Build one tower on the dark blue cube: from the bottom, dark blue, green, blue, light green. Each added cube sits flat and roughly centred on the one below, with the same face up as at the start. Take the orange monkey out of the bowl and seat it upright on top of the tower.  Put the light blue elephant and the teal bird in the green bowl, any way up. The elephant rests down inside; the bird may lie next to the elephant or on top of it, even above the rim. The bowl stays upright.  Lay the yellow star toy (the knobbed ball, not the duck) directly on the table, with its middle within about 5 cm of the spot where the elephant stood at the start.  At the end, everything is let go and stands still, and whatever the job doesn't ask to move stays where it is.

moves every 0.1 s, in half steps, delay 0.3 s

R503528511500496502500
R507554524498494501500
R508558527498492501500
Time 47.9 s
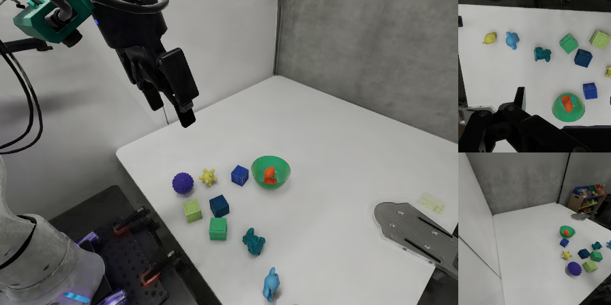C544 R479554323515599498430512571087e365498266

R509572531498490501500
R510578533498488501500
R510586533498488501500
R510594533497486503500
R511596531495484503500
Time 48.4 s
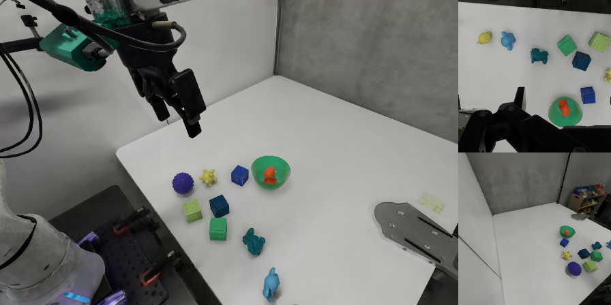C544 R480562326514599497428512569087e367496267

R513596530495484503500
R514596528495484503500
R515598524495484503500
R513598524495482503500
R513598522495482503500
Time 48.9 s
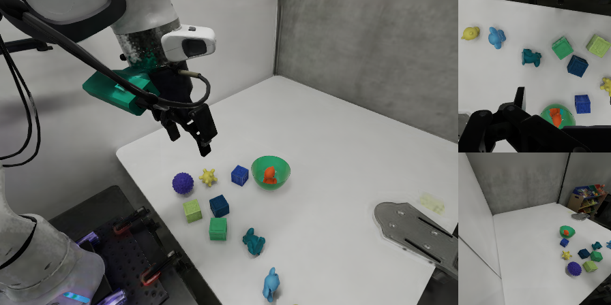C544 R481580333511599497423511563087e375492271

R514598520495482503500
R514598520496484501500
R514600518497484503500
R512600517497482503500
R513600515495482503500
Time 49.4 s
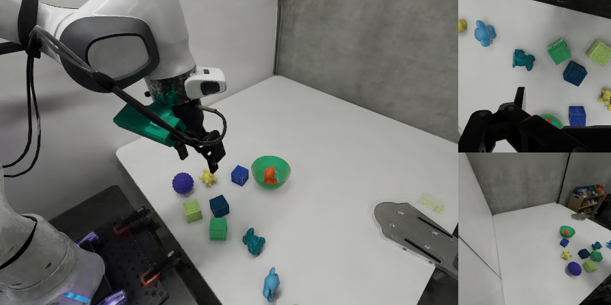C544 R482598337509599495418510557087e385487278

R513600515495482503500
R511602515495482503500
R511602513495482503500
R512604511497482505500
R512604511500480508500
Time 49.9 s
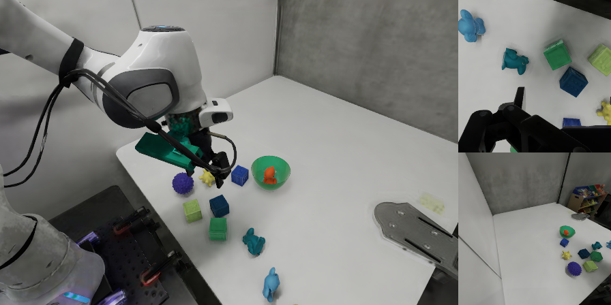C544 R483616341507600494414509550087e399484288

R512604511502478509500
R514604512503474511495
R516604512503470513495
R520596513501470513500
R520598513501466513500
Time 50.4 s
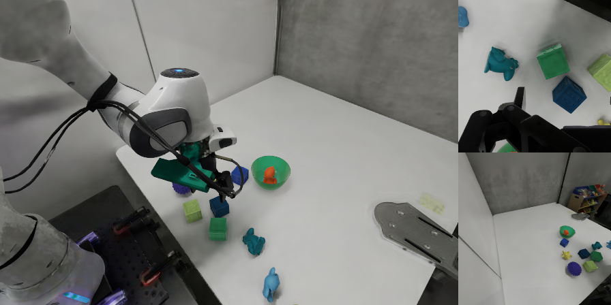C544 R482633342504600494409507541087e413484300

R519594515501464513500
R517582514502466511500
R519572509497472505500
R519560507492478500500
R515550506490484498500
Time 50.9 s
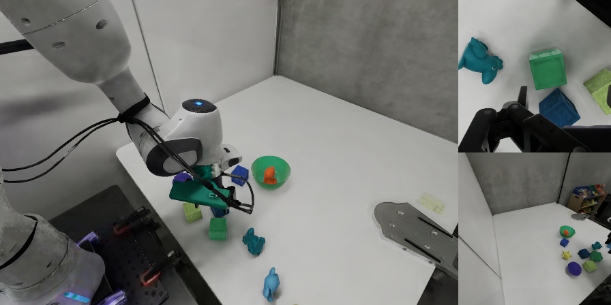C544 R482651343496600495402497522082e430491315

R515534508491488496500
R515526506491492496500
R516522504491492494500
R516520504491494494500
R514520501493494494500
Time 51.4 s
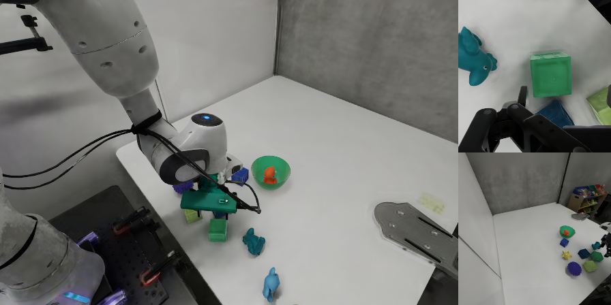C544 R483661344495599490401496510082e438497323

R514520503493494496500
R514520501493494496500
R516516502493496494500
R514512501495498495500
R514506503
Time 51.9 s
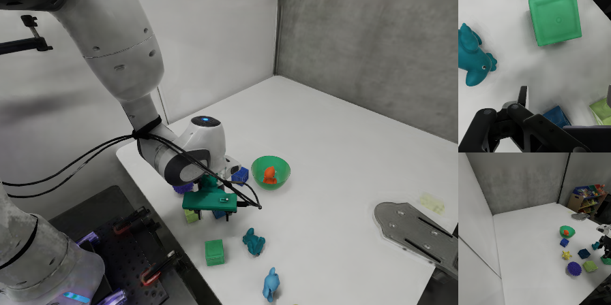C544 R483665344497599485400498506082e439500328

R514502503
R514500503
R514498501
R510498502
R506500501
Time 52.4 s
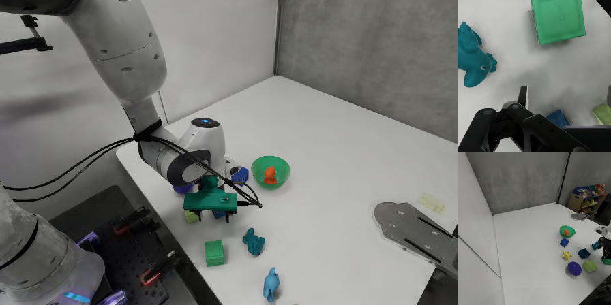C544 R483667344498599483400499505082e439502330

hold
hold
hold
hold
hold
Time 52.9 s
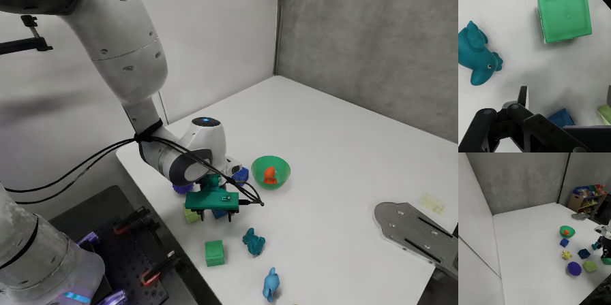C544 R485667344499598483400500505082e439502331

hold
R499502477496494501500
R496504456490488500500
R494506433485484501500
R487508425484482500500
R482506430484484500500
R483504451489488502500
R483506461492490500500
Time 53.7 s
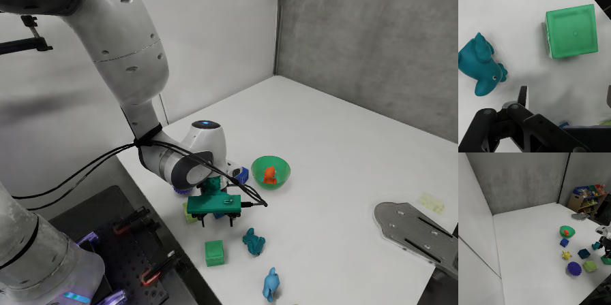C544 R486667340501598479400501501082e439502332

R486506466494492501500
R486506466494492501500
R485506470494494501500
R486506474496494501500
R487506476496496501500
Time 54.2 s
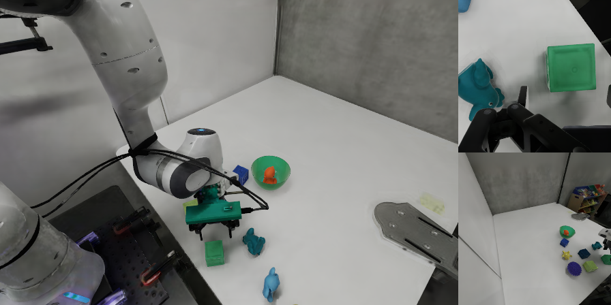C544 R485669330503596471400501492082e438504335

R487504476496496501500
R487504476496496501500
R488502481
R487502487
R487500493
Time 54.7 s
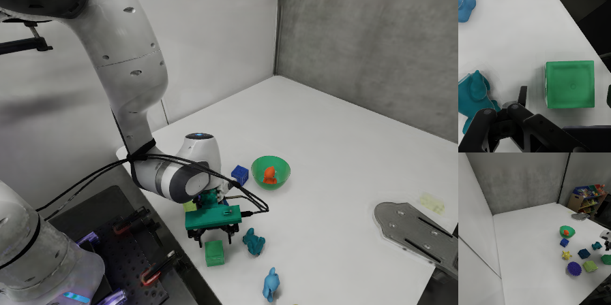C544 R485670325504594467401500488082e438505338

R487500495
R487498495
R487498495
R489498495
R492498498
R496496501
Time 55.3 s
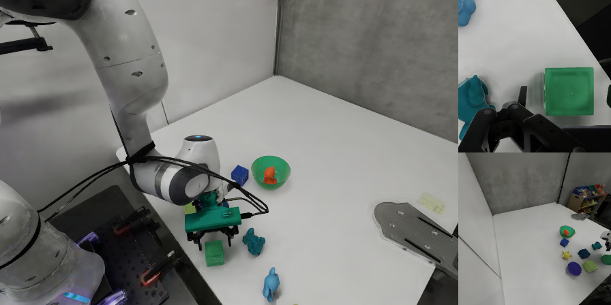C544 R484671323505594466401500487082e438506339

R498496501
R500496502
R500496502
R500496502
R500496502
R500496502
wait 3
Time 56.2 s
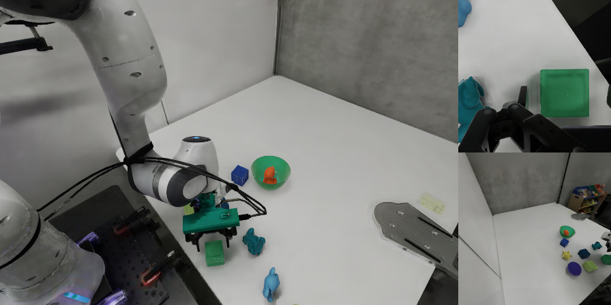C544 R483671323505594466401500487082e438506339

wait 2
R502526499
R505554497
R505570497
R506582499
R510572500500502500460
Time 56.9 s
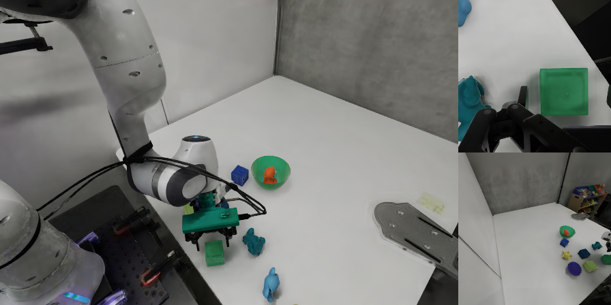C544 R483670323505594466401500487082e437506338

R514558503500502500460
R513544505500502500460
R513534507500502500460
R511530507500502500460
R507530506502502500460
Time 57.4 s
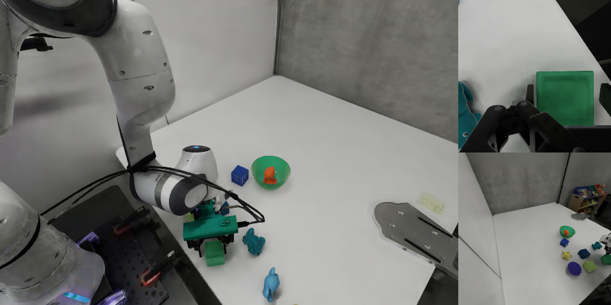C544 R482678322504594466401500487065e441512343

R501514504502502500460
R497496503502502500460
R498468518502500500460
R500442535500498500490
R500430558500494500490
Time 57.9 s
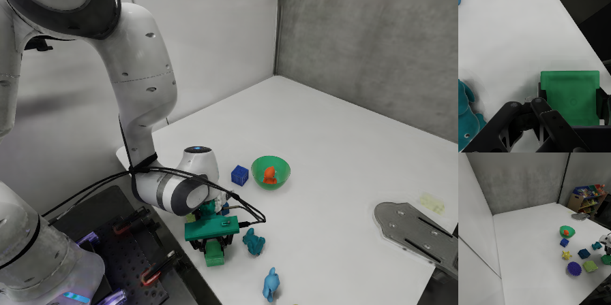C544 R483678322505594466401500486048e441512343

R499428574500490502490
R496434583500488502490
R496454559500492502490
R499464564498490501490
R504470571497486503490
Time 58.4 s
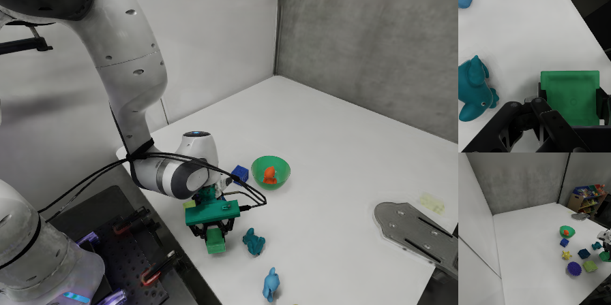C544 R484670330506594467401501484048e436506340

R506468586497482503490
R508476570498486501490
R509478574498480501490
R509482574496476501490
R510484577495472503490
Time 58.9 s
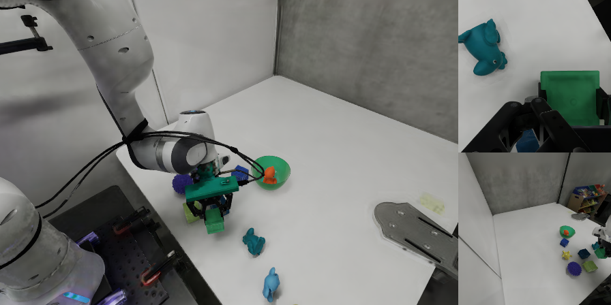C544 R483663341508594468402501478048e431501336

R509486572495474503490
R508500562495478503490
R507510549497480503490
R507520541495484503490
R507526532495486503490
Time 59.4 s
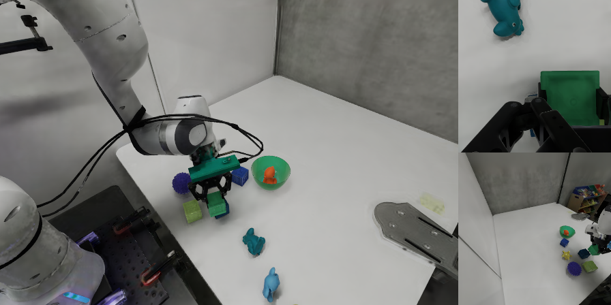C544 R484659355513594469406502465048e428500337

R508528529496488501490
R508530527496488501490
R508532527496488501490
R507532531496488501490
R507532531498488501490
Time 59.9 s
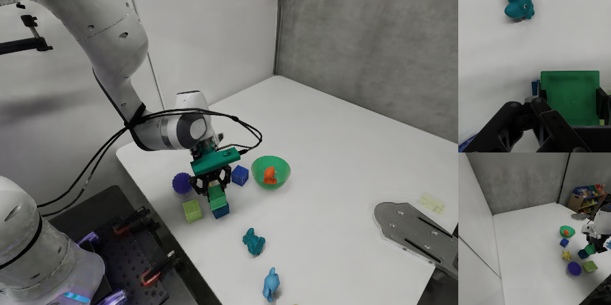C544 R485659361515594470409501459048e427501338

R506530526498490501490
R506526520498492501490
R506524516498494501490
R505522514498494501490
R505522514498494501490
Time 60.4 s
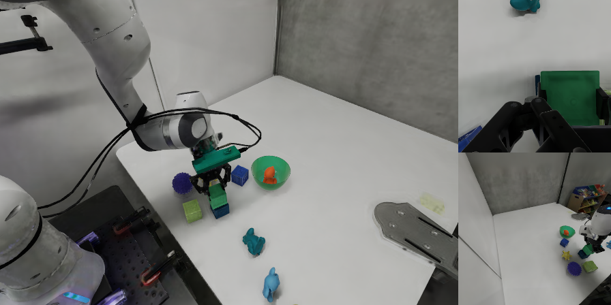C544 R485660363516594470410501456048e428502340

R505522514498494501490
R505520514
R504516509
R503510505
hold
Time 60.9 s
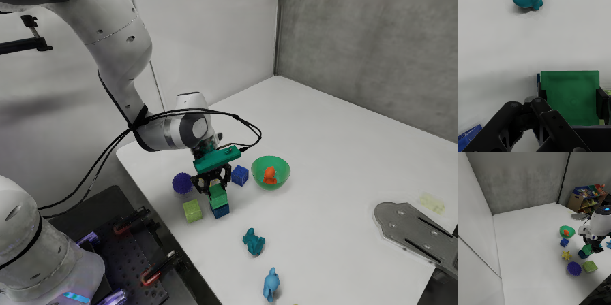C544 R485661364516594470411501454048e428503341

hold
R498496500
R498496500
R498496500
R498496500
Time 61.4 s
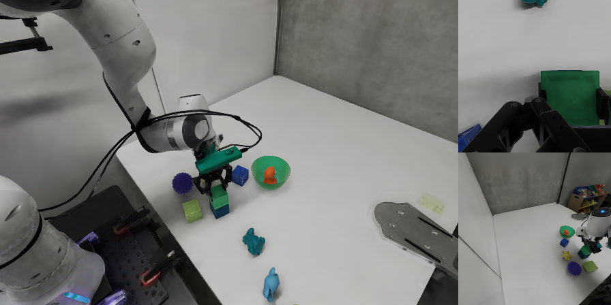C544 R486664365517594469412500452048e429505344

R497496497
R497496497
R496496499
R496496499
R496496499
R496496499
R496496499
R495498497
R495498497
R497498495
R499500498
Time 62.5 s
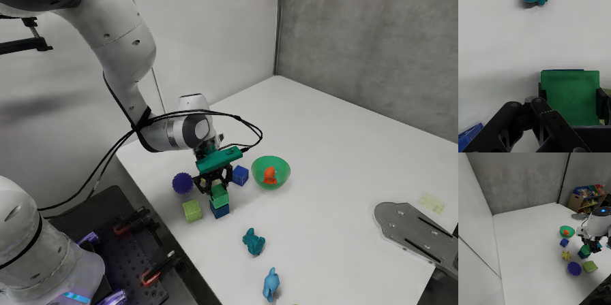C544 R486663366517594470412500453048e429505343

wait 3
R502508500
R504516501
R506520501
R506522501
R506524501500500500535
R505524503500500500535
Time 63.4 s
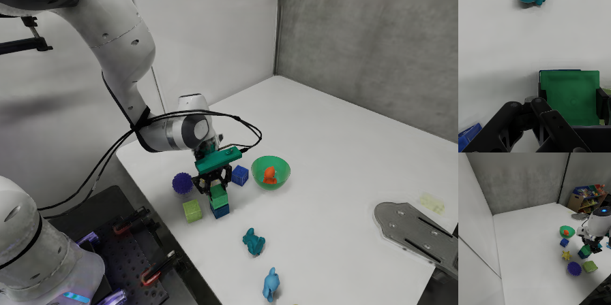C544 R485663365516594470412500453048e429505343

R507520504500500500535
R507516504500500500527
R505488503500500498518
R502460500500500498509
R515436524500494500500
